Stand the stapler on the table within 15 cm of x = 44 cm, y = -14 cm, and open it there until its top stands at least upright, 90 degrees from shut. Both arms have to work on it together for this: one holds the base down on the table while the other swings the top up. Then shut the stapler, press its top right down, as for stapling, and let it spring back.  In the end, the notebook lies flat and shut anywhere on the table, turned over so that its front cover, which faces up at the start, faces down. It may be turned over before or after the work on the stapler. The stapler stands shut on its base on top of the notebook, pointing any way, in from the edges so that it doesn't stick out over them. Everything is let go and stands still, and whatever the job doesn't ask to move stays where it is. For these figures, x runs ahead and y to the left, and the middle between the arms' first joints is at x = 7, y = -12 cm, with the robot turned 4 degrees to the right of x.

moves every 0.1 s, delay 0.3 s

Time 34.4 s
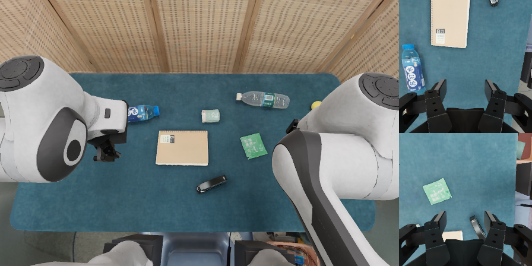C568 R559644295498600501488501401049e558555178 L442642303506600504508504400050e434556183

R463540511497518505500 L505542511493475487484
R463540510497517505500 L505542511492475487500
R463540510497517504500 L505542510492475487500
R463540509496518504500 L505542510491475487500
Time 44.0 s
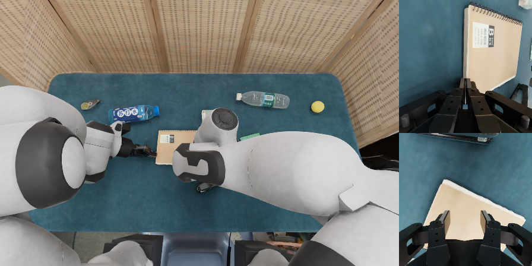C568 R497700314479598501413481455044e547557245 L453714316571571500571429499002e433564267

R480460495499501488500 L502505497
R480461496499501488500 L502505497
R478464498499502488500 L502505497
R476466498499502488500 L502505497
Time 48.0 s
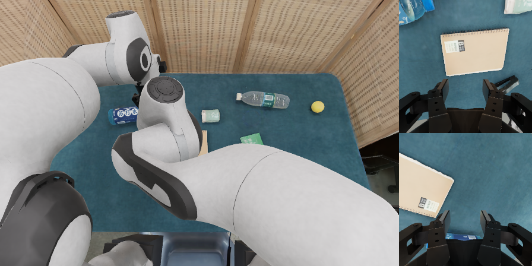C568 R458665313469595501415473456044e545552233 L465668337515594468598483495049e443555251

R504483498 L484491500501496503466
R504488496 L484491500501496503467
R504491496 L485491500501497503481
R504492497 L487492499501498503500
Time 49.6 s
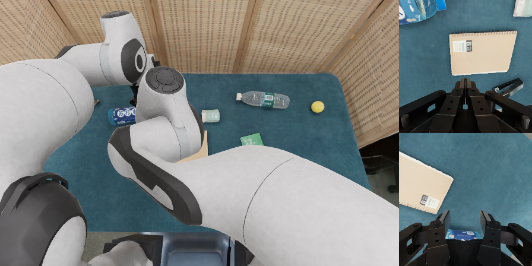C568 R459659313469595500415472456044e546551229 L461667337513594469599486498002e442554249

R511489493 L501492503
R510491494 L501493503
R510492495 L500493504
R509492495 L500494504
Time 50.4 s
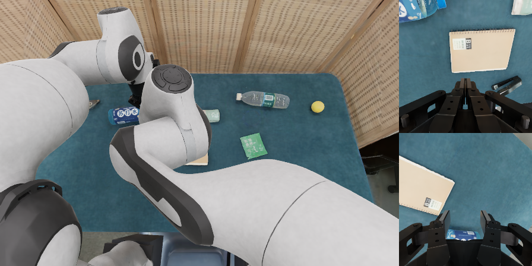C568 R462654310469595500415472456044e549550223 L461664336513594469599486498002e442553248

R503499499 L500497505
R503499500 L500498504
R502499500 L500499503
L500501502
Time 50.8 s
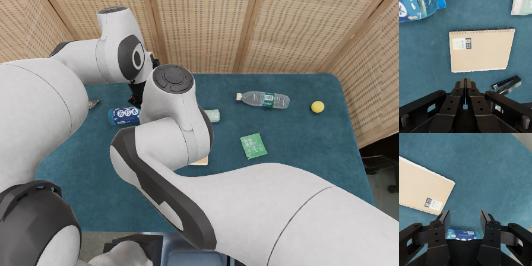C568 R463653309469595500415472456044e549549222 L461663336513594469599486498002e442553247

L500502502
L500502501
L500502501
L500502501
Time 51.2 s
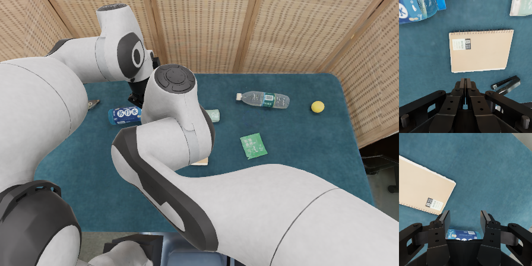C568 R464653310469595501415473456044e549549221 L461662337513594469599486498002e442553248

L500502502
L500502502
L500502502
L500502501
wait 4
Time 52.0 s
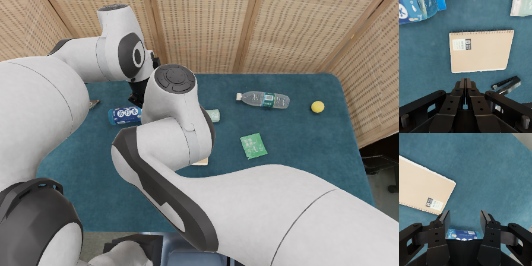C568 R464653309469595501415473456044e550549221 L461663337513594469599486498002e442554248

hold
R511511501500500499500 L497508494502499496499
R522521502499499498500 L494517488504498492499
R530528502 L492524484505498489499
R534533504499498498500 L492528479507497485499
R535534506500498498500 L492528475508497483499
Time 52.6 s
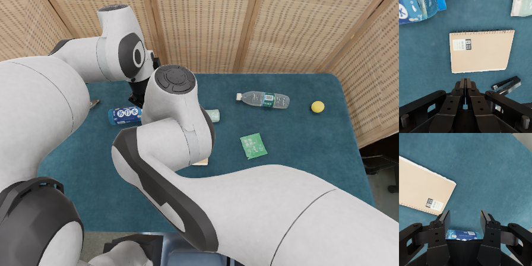C568 R465654309470595500415473455044e550549221 L461664337513594469599486499002e442554248

R534533506500498498500 L493524474509497483499
R532534507500499498500 L493522473509496483499
R532535507500499498500 L493520474510496483499
R530536507499498498500 L494520475510496483499
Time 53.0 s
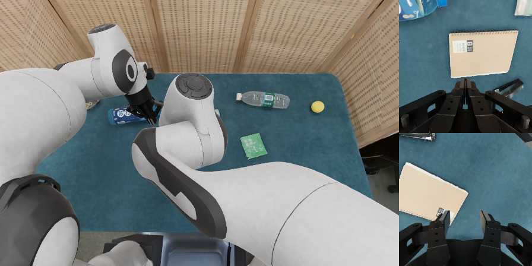C568 R476663309472596497415474454044e550549222 L458673334522593472597477500002e440553248

R530538508499498498500 L493521476510496484499
R531539509499498498500 L492522476510496484499
R530538509499498498500 L492521477510496485499
R530540509499498498500 L492523479510495485499
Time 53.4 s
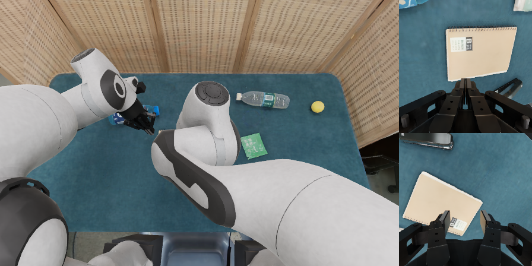C568 R486671309475597496415476453044e551549224 L455682328536591477593464501002e438553246

R530540509499498497500 L492526482509495486499
R529540509499498497500 L492528484509495487499
R526544508499498497500 L492533487509495487499
R523546509499497497500 L492536490508496488499
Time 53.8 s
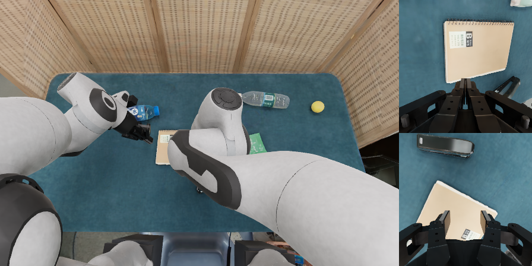C568 R497681309477597494416477451044e551550229 L453689322549586484587450501002e437553247

R520546508499497497500 L492536492508496489499
R514537508500497497500 L493529495506496492499
R509534508500498497500 L496524497505497493499
R506530508501498497500 L498519499505497493499
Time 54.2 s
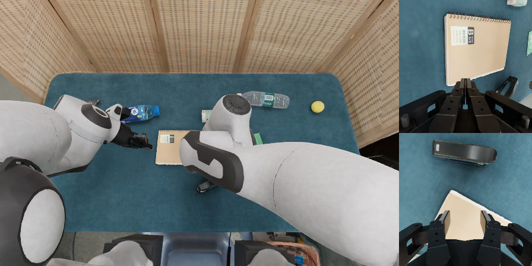C568 R505692310479597491416477451044e551552235 L452696318561579491579439501002e436555251

R504528509501497497500 L500516502505497493499
R503526509501497497500 L500514503505497494499
R503524509501497497500 L500513504505497494499
R502522510501498498500 L500511504504497495499
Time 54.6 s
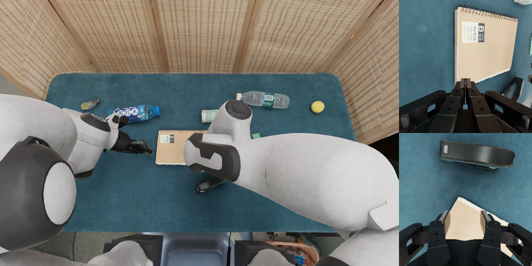C568 R508700309480597490416478451044e550555242 L451704315565576493576435500002e435558258

R502520510501498498500 L500510504504498495499
R501519511501498498500 L500510504504498496499
R501519511501498498500 L501510504504497495499
R500518511501497498500 L501509503504497496499
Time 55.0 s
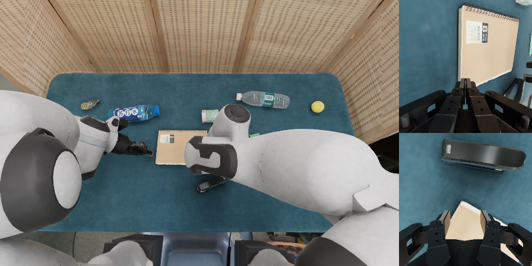C568 R509704309481598490416478450044e549556246 L450707315567574495574432500002e435560261

R500515512501497498500 L501507503504497496499
R499513512501498498500 L500505503504498497499
R499511512 L500503504504498497499
R499510512 L500502504504497497499
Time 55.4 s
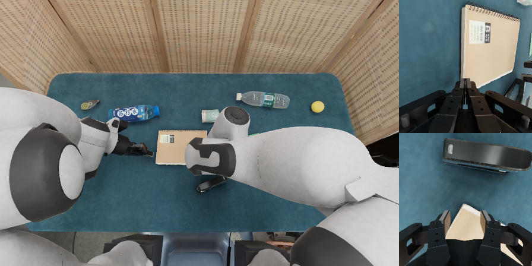C568 R509707309481598490416479450044e549557248 L451709315569572495572431500002e435561264

R499509511 L501502504504497497499
R499509511 L500502502503498498499
R498509510
R498507506
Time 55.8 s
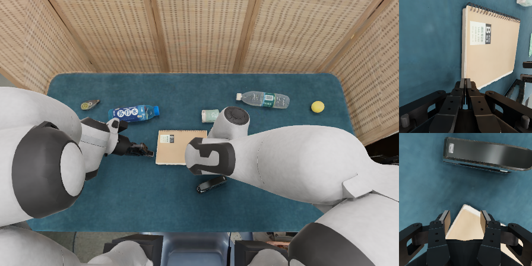C568 R509708309481598489416479450044e549558249 L451710316570572497572430500002e434562264

R497505503
R498501500
R499498499
R500496499
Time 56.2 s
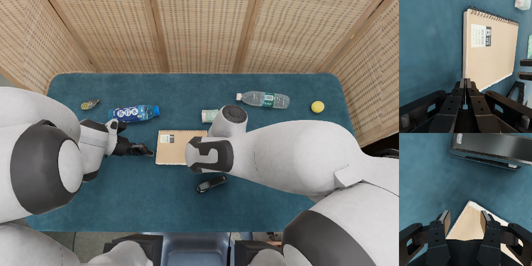C568 R509710312483598490417480448044e548560251 L450710316571571499571429499002e433563265

R501496499
R502496499
R502496499
R502496499
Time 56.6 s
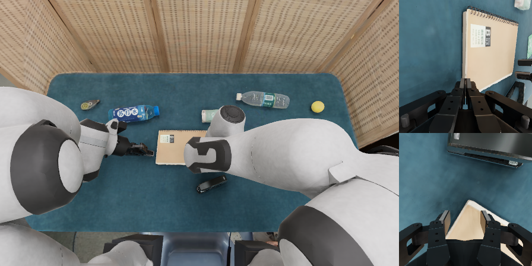C568 R509711312483598490417480448044e548560252 L451710316571570499570429499002e433563265

R502496499
R501496499
R501497498
R501498497
R502499496
R502500496
R502500496
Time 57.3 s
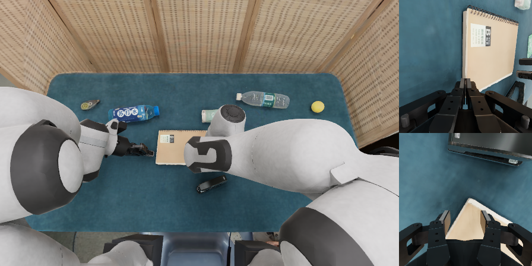C568 R509710313483598491417481449044e548560252 L451710316571570499570429499002e433563265

R501500497
hold
hold
hold
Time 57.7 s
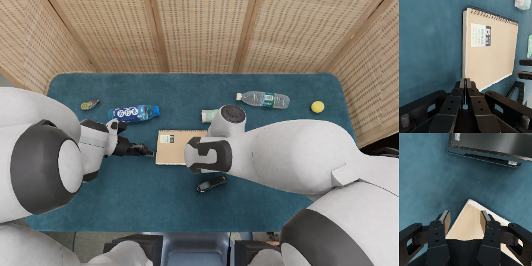C568 R509710312483598490416481449044e548560252 L451710316571570499570429499002e433563265

hold
R498505501 L502503499
R497509501 L503506499
R496511502 L505508498
R496513502 L504509499
R494515502 L504510499
R492517502 L503511500
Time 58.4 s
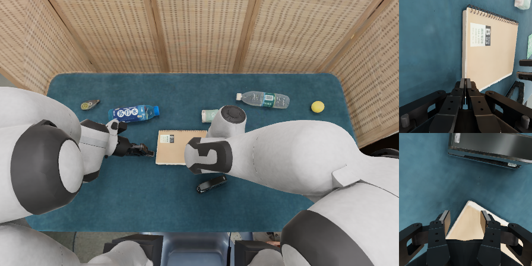C568 R509710311483598490416481449044e548560251 L451711316571570499570429499002e434563265

R492518503 L503511501
R491518504 L502511501
R492517505 L502512501
R492516506 L501512501
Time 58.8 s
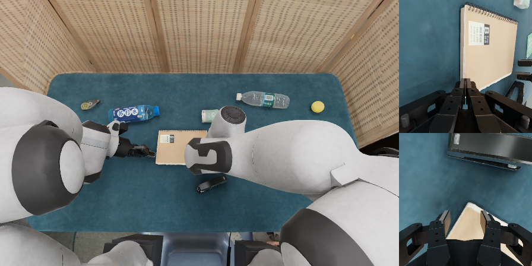C568 R509711311483598490417480449044e548560252 L452711315572570500570428499002e434563265

R492514507 L501512501
R492512507 L500512501
R492512507 L500512501
R492511507 L500511501
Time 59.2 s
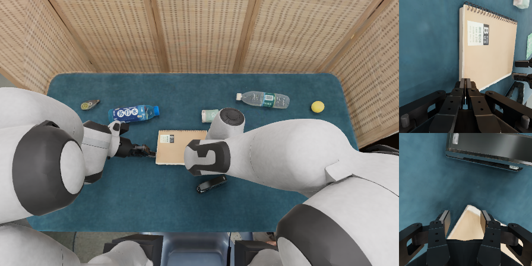C568 R509713310484598489416481449044e547561253 L453711315572570500570428499002e434563265

R492511507 L500508502
R493510507 L499504504
R494508505 L499501505
R496505504 L499500504
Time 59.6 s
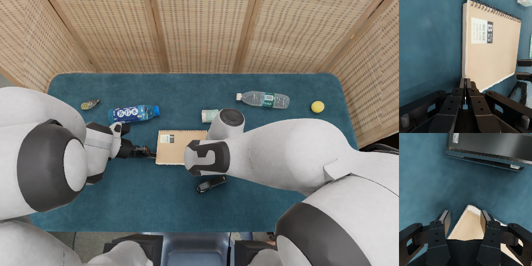C568 R509713310484598490416481448044e547561254 L453713315571571499571429499002e434564267

R498503502
R499502502
R499502502
R499502502
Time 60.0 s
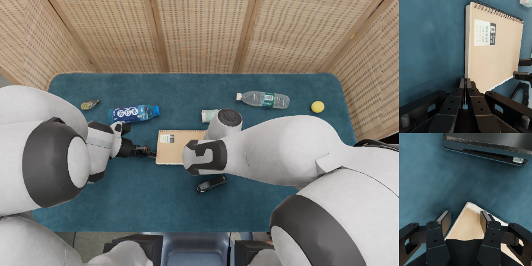C568 R507715312483598490416481449044e546563256 L453714316571571499571429499002e434564268

R499502502
R499502501
R499502501
R499502501
R499502501
R499502501
R499502501
R499498502
R499495502 L501499500
R498495502
R497495501
R496496500 L501500500
R500500500 L500500500
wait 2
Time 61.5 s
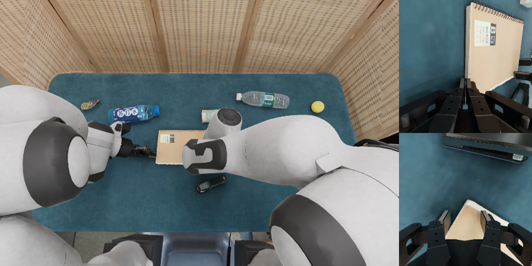C568 R507715312483598490416481449044e546563256 L453714316571571499571429499002e434565268

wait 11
R501498499
R501497499
R501497499
R500497499
R500497499
R499497499
R498497499 L500501500
R497497498 L501502500
R496497498 L501503500
R494497498 L501504500
R493497498 L502504500
R491497498 L502505500
R490497498 L502505500
R488497498 L502505500
R486497498 L503505500
R485497498 L503505500
R485493498 L504505500
R484489498 L504505499
R483481498 L504505499
R483474498 L504505499
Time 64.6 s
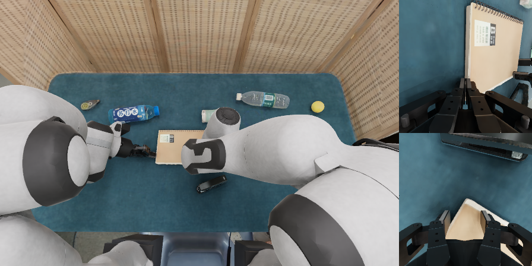C568 R506715313483598490417481448044e546563256 L453714316571570499570429499002e434565268

R483471498 L504505499
R482467497 L505505499
R482466495 L506505499
R482467494 L506505499
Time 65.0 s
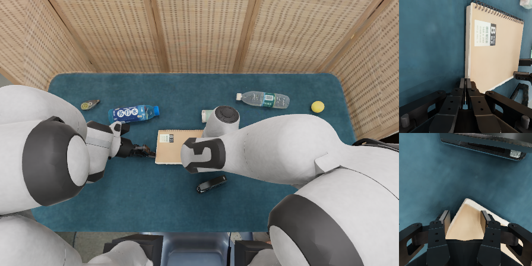C568 R506714313484598489417480449044e546563256 L452714316571570500570429500002e434565268

R482469493 L507505499
R482471493 L507505498
R482473492 L508505498
R482474492 L508505498
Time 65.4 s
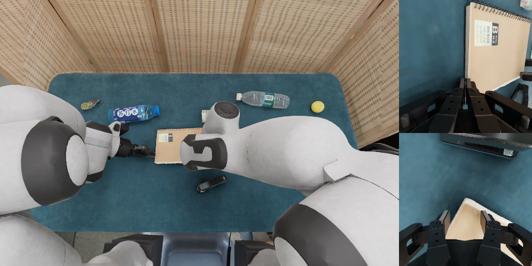C568 R505710314483598489416480449044e547561253 L452714316571570500570429500002e434565268

R483476491 L508505498
R483479491 L509505498
R484481491 L509505498
R484483491 L509505498
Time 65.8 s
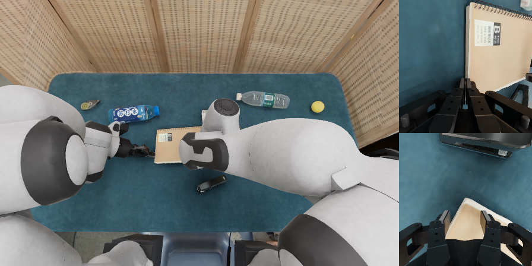C568 R504706314484598489416480449044e547559251 L451714316571570500570429500002e434565268

R484484491 L509505498
R484484491 L509505498
R484484491 L509505498
R484484491 L509505498
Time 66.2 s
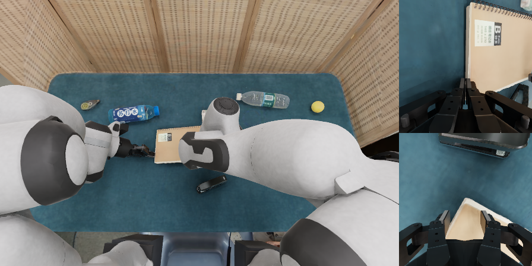C568 R504705314483598489416480449044e547559250 L451714316571570500570429500002e434565268

R484485491 L509505498
R484485491 L509505498
R484485491 L509505498
R484485491 L509504498
R484485491 L509504498
R484485491 L509504498
R500500500500500500500 L500500500500500500499
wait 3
R499497500
R499496500
R499496500
R499496500
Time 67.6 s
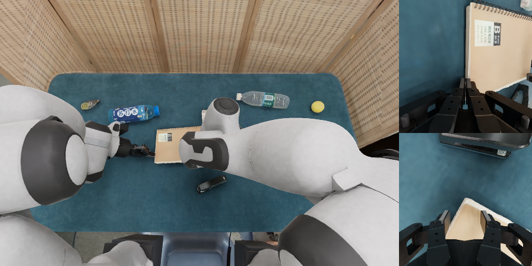C568 R504706314484598489416480449044e547559251 L451714316571570500570429500002e434565268

R499496500
R499496499
R499496499
R499496499
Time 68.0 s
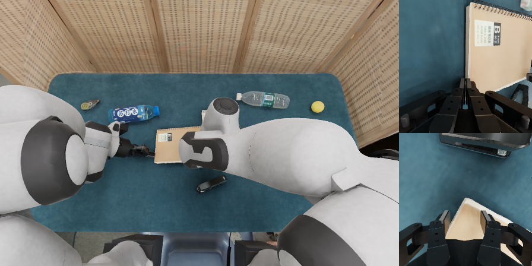C568 R504706314484598489416480449044e547559251 L451714316571570500570429500002e434565268

R499496499
R500497498
R500498498
R500500497
R501501496
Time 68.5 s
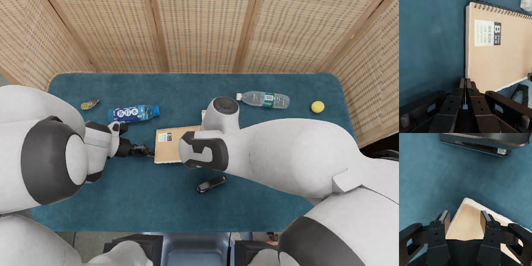C568 R504705315484598489416481449044e547559250 L451714316571570500570429500002e434565268

R501501496
R501501496
R497501495 L504502499
R493500494499500501500 L506504497500501501499
R492498494 L508504497
R490496493501500501500 L510505497
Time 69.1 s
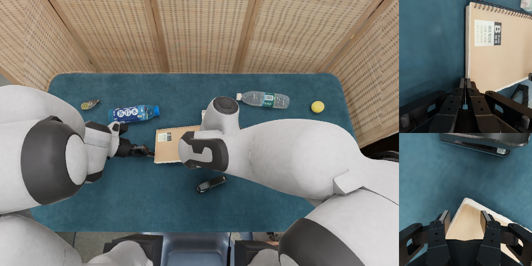C568 R504705315484598490417481448044e547559250 L451714316571570500570429500002e434565268

R488489493 L510504498
R486483492503500501500 L511504498
R482474493504501501500 L511504498
R478467493505502500500 L511504498
